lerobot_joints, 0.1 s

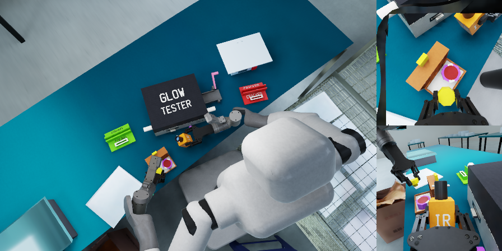R joints 24 20 -72 -60 39 -27 39, 308 126 90, 6 100 -7, 99 -7 -13, 46. L joints 61 44 -24 -124 -18 29 -35, 225 300 88, 42 -39 -82, -65 -76 3, 32. Camera 64 237 1263, 24 -12 -96, -43 -90 1
{"right_j1.pos": 24.3, "right_j2.pos": 19.7, "right_j3.pos": -72.2, "right_j4.pos": -59.8, "right_j5.pos": 39.3, "right_j6.pos": -27.2, "right_j7.pos": 39.2, "right_grip.pos": 63, "left_j1.pos": 60.6, "left_j2.pos": 44.4, "left_j3.pos": -24.3, "left_j4.pos": -123.8, "left_j5.pos": -18.3, "left_j6.pos": 28.5, "left_j7.pos": -34.6, "left_grip.pos": 44}

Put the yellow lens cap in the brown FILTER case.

{"right_j1.pos": 24.3, "right_j2.pos": 19.7, "right_j3.pos": -72.2, "right_j4.pos": -59.8, "right_j5.pos": 39.3, "right_j6.pos": -27.2, "right_j7.pos": 39.2, "right_grip.pos": 42, "left_j1.pos": 61.1, "left_j2.pos": 44.1, "left_j3.pos": -24.3, "left_j4.pos": -123.6, "left_j5.pos": -18.0, "left_j6.pos": 27.6, "left_j7.pos": -34.5, "left_grip.pos": 20}
